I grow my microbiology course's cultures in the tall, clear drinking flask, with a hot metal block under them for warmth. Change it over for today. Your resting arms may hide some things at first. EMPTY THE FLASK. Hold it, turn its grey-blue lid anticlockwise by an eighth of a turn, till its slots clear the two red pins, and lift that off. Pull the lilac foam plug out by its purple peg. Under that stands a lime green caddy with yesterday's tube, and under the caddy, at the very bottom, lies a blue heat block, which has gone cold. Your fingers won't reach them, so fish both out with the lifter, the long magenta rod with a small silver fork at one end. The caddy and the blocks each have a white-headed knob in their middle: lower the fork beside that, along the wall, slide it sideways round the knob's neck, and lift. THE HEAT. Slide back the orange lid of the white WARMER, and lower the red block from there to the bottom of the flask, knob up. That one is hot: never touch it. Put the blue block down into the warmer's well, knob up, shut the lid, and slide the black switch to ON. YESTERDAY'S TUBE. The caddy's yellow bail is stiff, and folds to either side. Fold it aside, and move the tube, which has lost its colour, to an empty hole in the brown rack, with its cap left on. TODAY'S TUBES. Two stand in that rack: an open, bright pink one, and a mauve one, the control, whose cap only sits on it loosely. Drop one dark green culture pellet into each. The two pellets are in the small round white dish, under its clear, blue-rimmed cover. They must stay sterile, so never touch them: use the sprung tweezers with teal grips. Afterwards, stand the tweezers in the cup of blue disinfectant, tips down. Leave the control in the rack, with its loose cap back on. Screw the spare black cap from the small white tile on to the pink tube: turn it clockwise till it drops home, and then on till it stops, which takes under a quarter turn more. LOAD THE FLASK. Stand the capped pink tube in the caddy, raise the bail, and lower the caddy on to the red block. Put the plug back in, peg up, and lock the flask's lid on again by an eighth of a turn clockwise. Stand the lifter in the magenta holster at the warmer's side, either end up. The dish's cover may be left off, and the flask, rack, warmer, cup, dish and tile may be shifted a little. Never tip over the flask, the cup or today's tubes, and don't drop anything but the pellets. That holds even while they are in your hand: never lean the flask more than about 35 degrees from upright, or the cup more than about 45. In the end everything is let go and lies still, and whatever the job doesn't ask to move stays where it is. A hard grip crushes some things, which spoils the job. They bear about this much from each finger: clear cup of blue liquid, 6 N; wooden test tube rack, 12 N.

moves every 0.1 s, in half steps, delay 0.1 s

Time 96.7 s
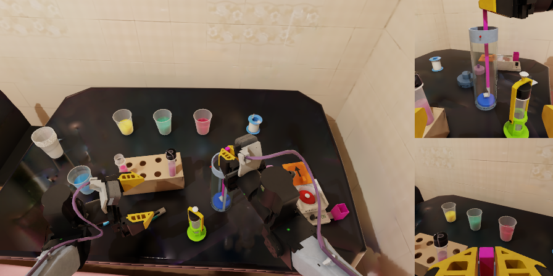C550 R513628352454506589589501546010 L466650331593502537537501407093

R498466502
R500466502
R500466502
R498466502
R500468502
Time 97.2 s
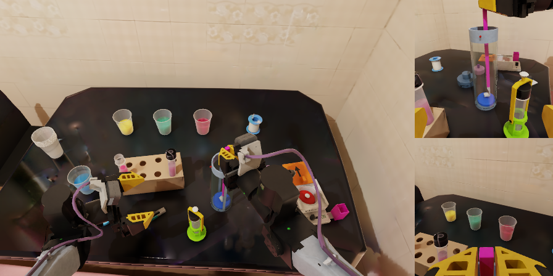C550 R513627352454506589589501546010 L466650331593502537537501407093

R500474500
R500482500
R500486498
R500486498
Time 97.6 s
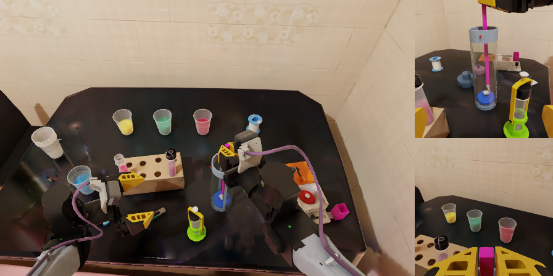C550 R513626353454506589589501546010 L466650331593502537537501407093

R500486498
R498490500
R498492500
R498496500
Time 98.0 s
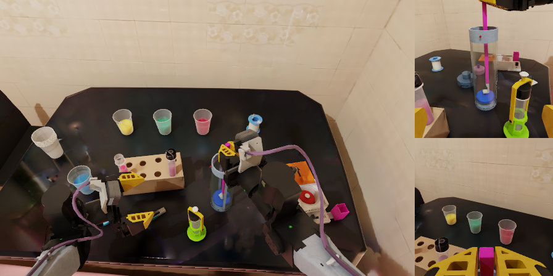C550 R513625352454505589589501546010 L466650331593502537537501407093

R498496500
R498496500
R500496500
hold
R500496500
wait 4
R500490500500500498491
R500482500498500498492
